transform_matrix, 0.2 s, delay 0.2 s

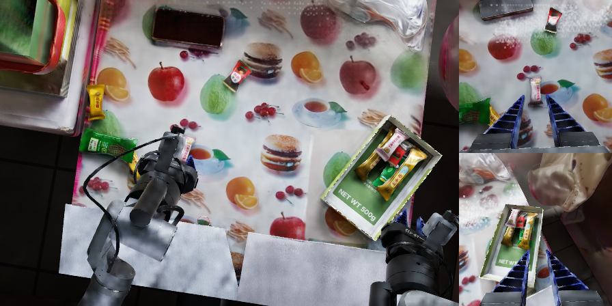R 331 -282 125, 64 -23 -73, -35 -94 0, 33. L 387 221 60, 55 -11 -83, -19 -98 0, 44. Camera 363 105 1084, 4 1 -100, 15 -99 0
right matrix: 0.685 -0.346 0.641 0.331 -0.256 -0.938 -0.233 -0.282 0.682 -0.004 -0.731 0.125; gripper: 0.033
left matrix: 0.816 -0.188 0.547 0.387 -0.155 -0.982 -0.105 0.221 0.557 0.001 -0.830 0.060; gripper: 0.044

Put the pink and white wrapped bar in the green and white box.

right matrix: 0.631 -0.272 0.727 0.288 -0.181 -0.962 -0.202 -0.290 0.755 -0.004 -0.656 0.135
left matrix: 0.817 -0.188 0.545 0.386 -0.155 -0.982 -0.106 0.220 0.555 0.002 -0.832 0.059; gripper: 0.043
